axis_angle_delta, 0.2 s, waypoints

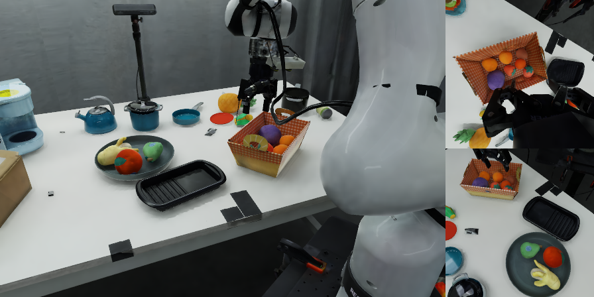R 505 -385 170, -6 22 -97, 13 97 21, 88. Camera -34 416 602, 56 -66 -50, -77 -64 0

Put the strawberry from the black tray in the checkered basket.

position: 0.3 0.0 0.1; rotation: -0.27 -0.82 -0.50 0.5
